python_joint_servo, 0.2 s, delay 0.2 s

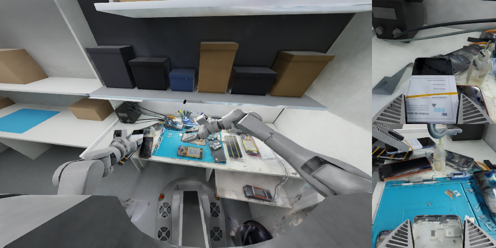R joints -50 -42 -33 -108 18 -36 50, 361 27 64, 20 77 -61, 97 -24 1, 73. L joints 99 6 -18 -146 -15 67 3, 330 358 62, 78 13 -61, 14 -99 -4, 74. Base. Camera -108 25 590, 75 0 -66, 0 -100 -1
right.servo_j([-0.876, -0.735, -0.581, -1.883, 0.308, -0.620, 0.872])
right.gripper.move(0.073)
left.servo_j([1.720, 0.105, -0.308, -2.556, -0.268, 1.171, 0.056])
left.gripper.move(0.074)
base.move(0.000, 0.000, 0.000)

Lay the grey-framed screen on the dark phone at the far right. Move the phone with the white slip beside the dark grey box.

right.servo_j([-1.102, -0.854, -0.368, -2.075, 0.407, -0.696, 0.746])
right.gripper.move(0.063)
left.servo_j([1.668, 0.252, -0.446, -2.403, -0.354, 1.122, -0.096])
left.gripper.move(0.063)
base.move(0.000, 0.000, -0.001)
